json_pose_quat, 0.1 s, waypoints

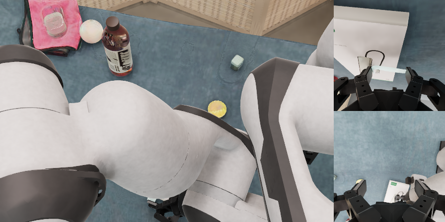R 324 -243 302, -3 0 -100, -100 -1 3, 85. L 242 -11 35, 24 67 -70, -97 23 -11, 60. Camera 18 -69 1003, 40 7 -91, 18 -98 0
{"right": {"position": [0.324, -0.243, 0.302], "rotation": [0.009, 0.711, -0.703, -0.012], "gripper": 0.085}, "left": {"position": [0.242, -0.011, 0.035], "rotation": [0.333, -0.588, 0.710, 0.196], "gripper": 0.060}}

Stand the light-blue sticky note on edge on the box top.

{"left": {"position": [0.241, -0.010, 0.061], "rotation": [0.333, -0.585, 0.713, 0.196], "gripper": 0.050}}
